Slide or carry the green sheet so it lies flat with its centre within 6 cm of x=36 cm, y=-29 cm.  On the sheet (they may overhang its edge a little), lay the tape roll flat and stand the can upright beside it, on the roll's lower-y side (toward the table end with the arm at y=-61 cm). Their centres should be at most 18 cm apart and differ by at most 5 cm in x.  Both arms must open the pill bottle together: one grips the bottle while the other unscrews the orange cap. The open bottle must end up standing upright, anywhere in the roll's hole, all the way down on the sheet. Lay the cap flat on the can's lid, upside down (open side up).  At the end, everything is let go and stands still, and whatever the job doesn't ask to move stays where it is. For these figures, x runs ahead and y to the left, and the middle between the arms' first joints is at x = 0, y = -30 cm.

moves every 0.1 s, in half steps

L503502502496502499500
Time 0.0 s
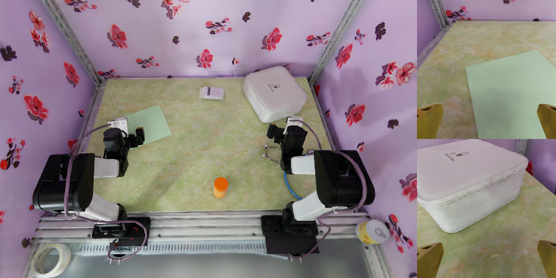C559 R589690379521540589597501477093 L416690375483541589598505517093

L508504506491506499500
L518506513481512496494
L528502522473518493494
L536498528469524492494
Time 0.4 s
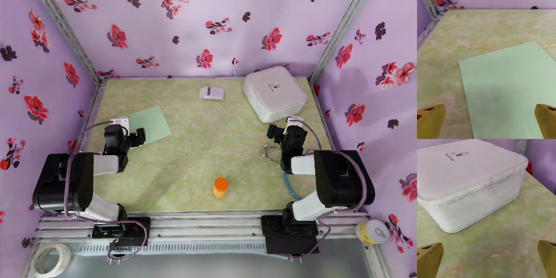C559 R589690379521540589597501477093 L418692377488550585599504512087

L540502523461526492500
L543512516457528491495
L544520511453530491500
L545530505450530491495
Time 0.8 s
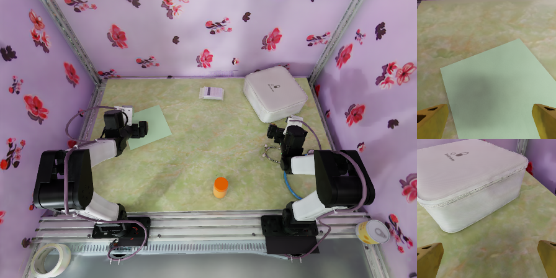C559 R589690379521540589597501477093 L423690383499564577600501500082

L546540501445532491500
L547538496445532491495
L548534498447532489500
L550530496447532489495
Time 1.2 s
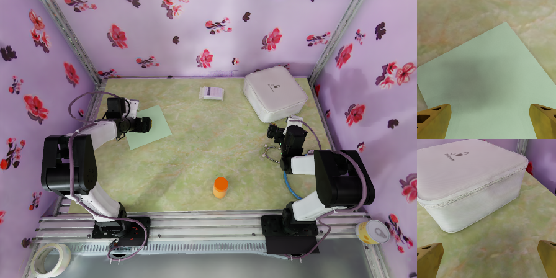C559 R589690379521540589597501477093 L427694387511579560599496488076

L552530493447532489500
L553528488447532489495
L553528484445532488500
L547536479449530488500
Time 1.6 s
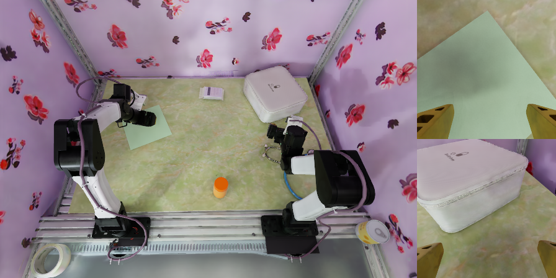C559 R589690379521540589597501477093 L433697392521589541597488477071

L542542476454526489500
L530560468463520491500
L523568467471514492500
L515558472480510493500
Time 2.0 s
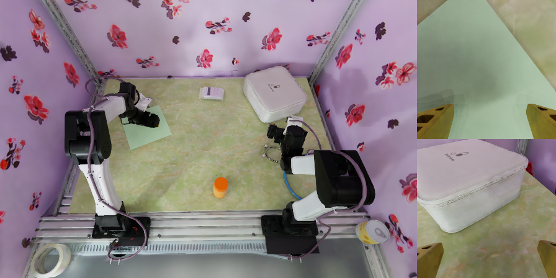C559 R589690379521540589597501477093 L436705391525593527594482472071

L512544479487508494500
L534530473491508496500
L557526465491506496500
L582524453491506496500
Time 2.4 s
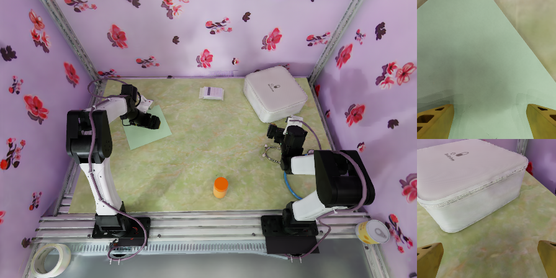C559 R589690379521540589597501477093 L437707391524593527594484471071

L607524443490506493500
L621524434487506491500
L593520438483502490500
L584522437481498492500
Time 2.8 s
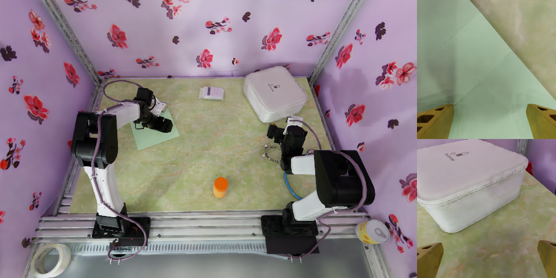C559 R589690379521540589597501477093 L451707388526592529593485466071

L584522434480496493500
L594522427480496493500
L581522430480498493500
L580522429479498495500
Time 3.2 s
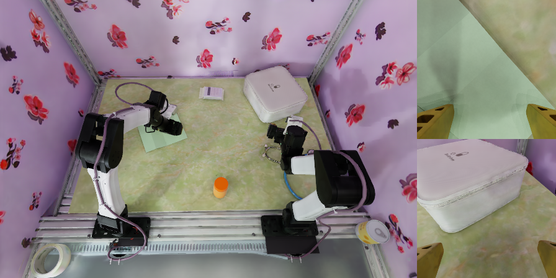C559 R589690379521540589597501477093 L463706385526592530593484467071

L578524428479496495500
L589524423479498495500
L574524427481498496500
L574524427480498498500
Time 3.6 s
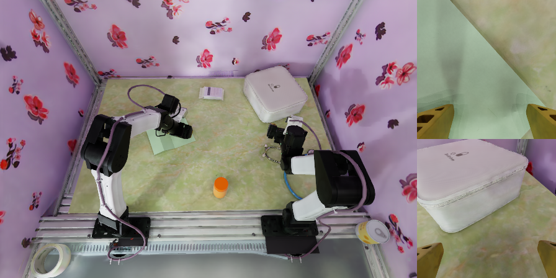C559 R589690379521540589597501477093 L474706381527592530593483467071

L574524427480496498500
L585524425480498498500
L571524431480500498500
L570524432481498499500
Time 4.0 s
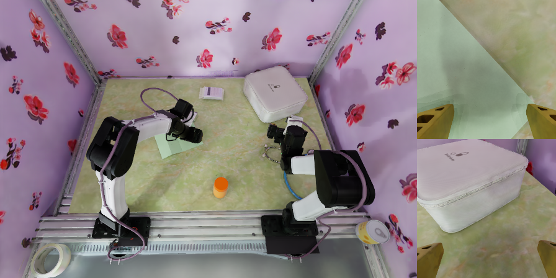C559 R589690379521540589597501477093 L486706375528592529593483466071

L570524437481496499500
L582524436481496499500
L569526444483498500500
L565526450483496503500
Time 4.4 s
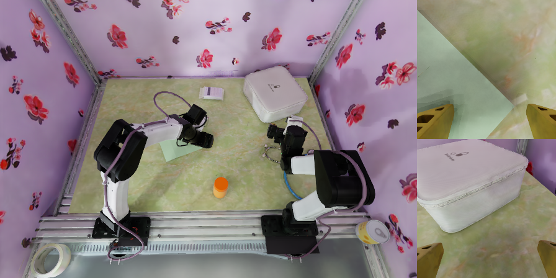C559 R589690379521540589597501477093 L498706369530592527592480466071

L561524455485494504500
L572526451487494505500
L558526453485496507500
L556526452485496507500
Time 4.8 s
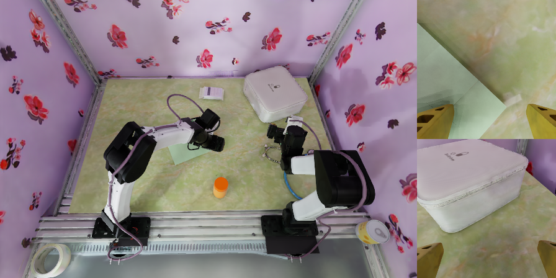C559 R589690379521540589597501477093 L510706365532591526591478466071

L554526455486494510500
L564526452486494510500
L550528454489496509500
L533500457489496509500
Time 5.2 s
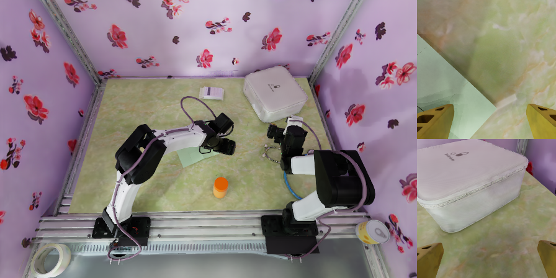C559 R589690379521540589597501477093 L521706360532591526591477466071

L519474462487494511500
L484448474492484514500
L452430485498474516500
L408430491503462520500
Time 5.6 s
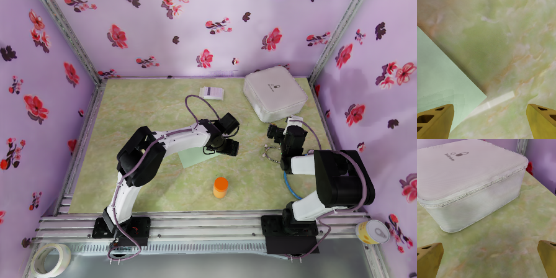C559 R589690379521540589597501477093 L522702357528593524594480472071

L386412498511452520500
L378406502515448520500
L371414506517444522500
L362428508516442526500
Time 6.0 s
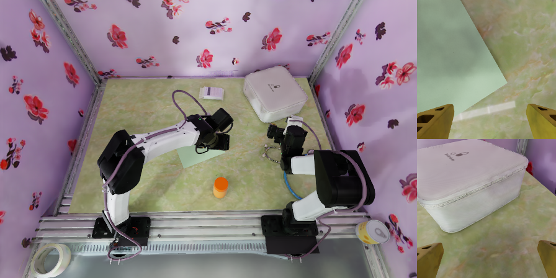C559 R589690379521540589597501477093 L509688357517592535599486491071

L356436506515440528500
L356432503515440528500
L355428500516440526500
L372434497514448525500
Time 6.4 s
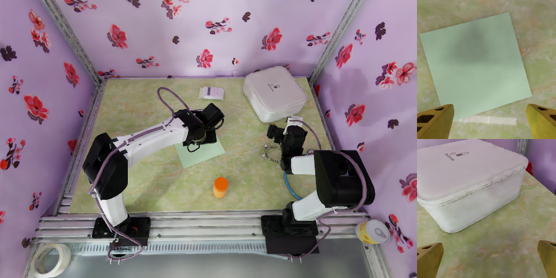C559 R589690379521540589597501477093 L494680359500590543598493516071

L386444495513456524500
L415462491508470520500
L439472493506480516500
L453474494505486513500
